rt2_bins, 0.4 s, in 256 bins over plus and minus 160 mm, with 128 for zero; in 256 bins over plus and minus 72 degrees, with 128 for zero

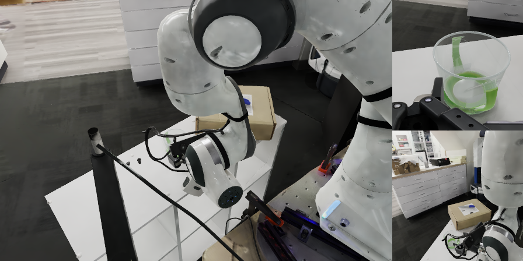R 480 145 75, 91 -20 -36, -20 -98 5, 87. Camera -82 502 769, 59 -43 -68, -59 -81 0

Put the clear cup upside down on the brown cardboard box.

0 128 128 127 128 128 127 0
